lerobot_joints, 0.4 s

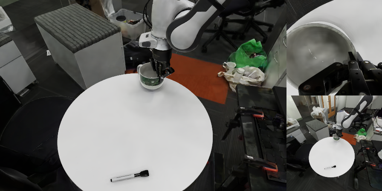R joints -38 29 18 -121 -15 148 -62, 541 -192 76, 0 0 -100, -78 63 0, 6. Camera 468 417 610, 17 -67 -72, -97 -23 -2
{"j1.pos": -37.8, "j2.pos": 28.8, "j3.pos": 17.7, "j4.pos": -121.2, "j5.pos": -15.0, "j6.pos": 147.9, "j7.pos": -61.7, "grip.pos": 7}

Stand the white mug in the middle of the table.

{"j1.pos": -39.2, "j2.pos": 24.4, "j3.pos": 19.4, "j4.pos": -121.5, "j5.pos": -12.8, "j6.pos": 143.4, "j7.pos": -63.2, "grip.pos": 0}
